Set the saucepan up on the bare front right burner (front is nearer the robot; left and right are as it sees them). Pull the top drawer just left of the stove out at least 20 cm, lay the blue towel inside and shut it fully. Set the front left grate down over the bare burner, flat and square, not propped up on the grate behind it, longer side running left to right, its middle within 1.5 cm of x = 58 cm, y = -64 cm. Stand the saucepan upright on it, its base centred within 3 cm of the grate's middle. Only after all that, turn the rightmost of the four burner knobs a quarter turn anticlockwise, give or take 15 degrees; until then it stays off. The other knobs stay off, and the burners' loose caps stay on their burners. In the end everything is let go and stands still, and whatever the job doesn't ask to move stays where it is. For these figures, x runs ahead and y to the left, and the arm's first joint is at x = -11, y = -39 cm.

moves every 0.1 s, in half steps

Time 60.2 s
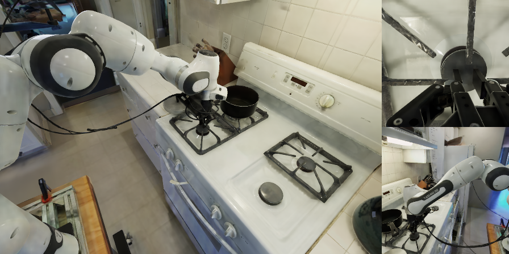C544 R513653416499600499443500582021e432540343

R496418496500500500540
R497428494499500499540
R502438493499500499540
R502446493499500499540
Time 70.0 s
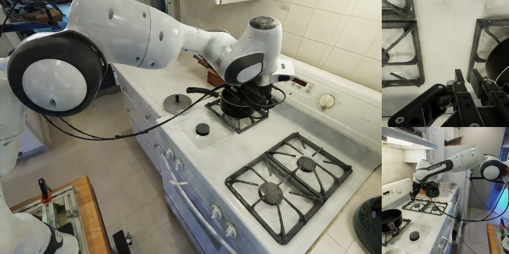C544 R565613399528593522442498582016e443535328

R500500649512504475500
R507508636511504476500
R514510602506504480500
R516506578503502483500
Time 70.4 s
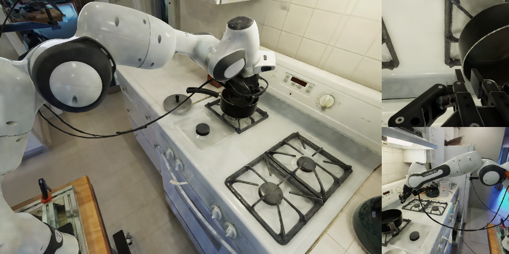C544 R563614417536589528443497582016e442539334

R517502544500502489500
R515498522500502492500
R514496509499502493500
R510494502497502494500
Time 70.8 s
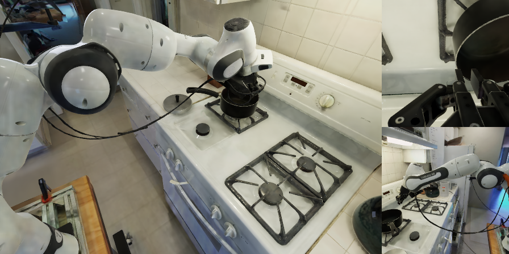C544 R564614423538588529443498582016e443543336

R508496500497502494500
R508498500497502494500
R507500499
R504502499
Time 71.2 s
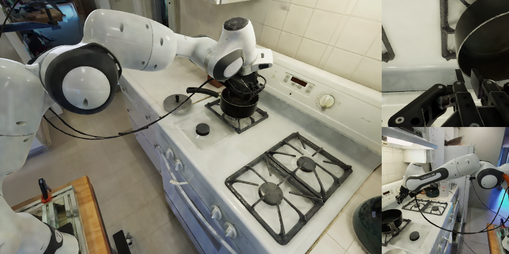C544 R565614423540587528443500582016e443543336

R503500500
hold
hold
hold
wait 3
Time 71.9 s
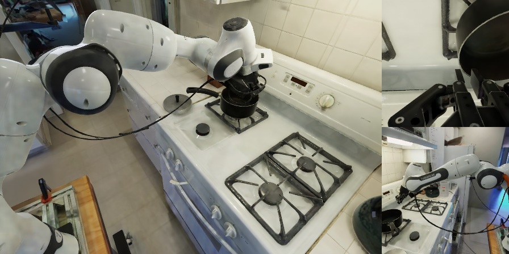C544 R566614423541587528443500582016e443544337

R501516504500500500524
R507532507500500500524
R518562513500500500521
R529584519500500500512
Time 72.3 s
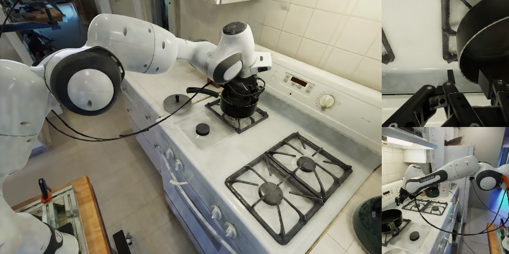C544 R566617423541587527443501582037e444545337

R535588522
R539584524
R539570527
R537558528507500502500
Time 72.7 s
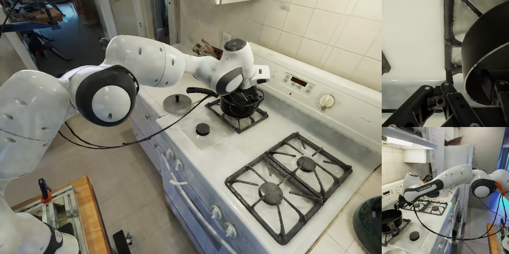C544 R570632425541588525443503582040e448556340

R533544526507500502500
R529538525507500502500
R521524519506500503500
R512512513507500504500
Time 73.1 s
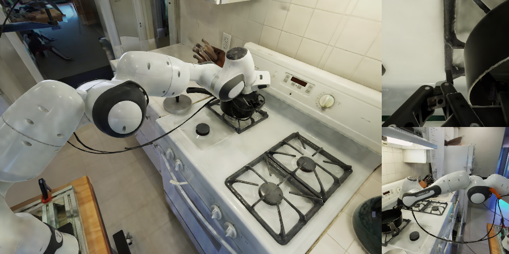C544 R574638428543587526444503583040e452565341

R507504507505498506500
R501498504504498507500
R500496503504498507500
R499498501504498507500
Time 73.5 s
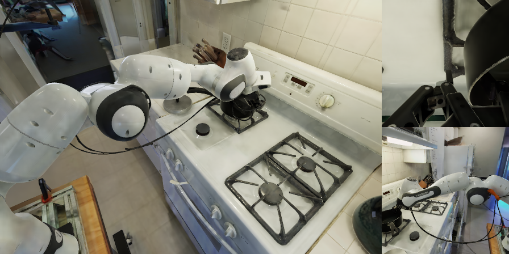C544 R575638429542587527444502583040e453567341

R499500501503498506500
hold
hold
hold
